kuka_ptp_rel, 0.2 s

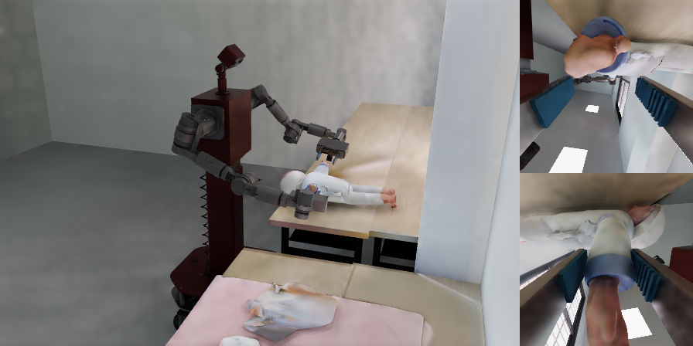R joints 159 -85 85 13 89 -100 -94, 438 -158 101, -11 99 -12, -99 -10 9, 46. L joints -121 -62 115 -54 66 -89 93, 409 227 121, -6 -98 -21, 99 -3 -15, 72. Torso joints 35. Base. Camera 874 -2040 888, -31 89 -34, 94 33 0

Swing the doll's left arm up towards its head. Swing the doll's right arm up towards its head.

R: GRIP(4.8)
L: PTP_REL {A1 1.56, A2 5.40, A3 0.21, A4 -14.75, A5 2.72, A6 7.02, A7 -12.48}
L: GRIP(65.3)
